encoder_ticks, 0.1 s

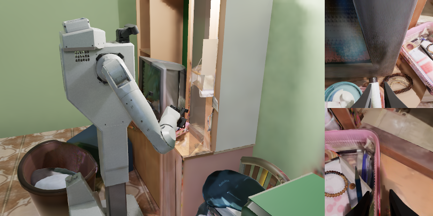R joints -26 -35 62 109 -72 -38 -41, 506 32 75, 55 38 -74, 49 -87 -9, 25. L joints -36 45 -10 -138 51 26 -43, 369 256 151, 81 2 -58, 1 -100 -1, 15. Camera -298 -1634 888, 34 87 -34, 93 -36 0
1757,1647,2749,3286,1229,1621,1585,25,1640,2563,1939,479,2623,2349,1563,15

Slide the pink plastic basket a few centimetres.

1752,1654,2761,3262,1242,1640,1598,24,1640,2563,1939,479,2623,2349,1563,16
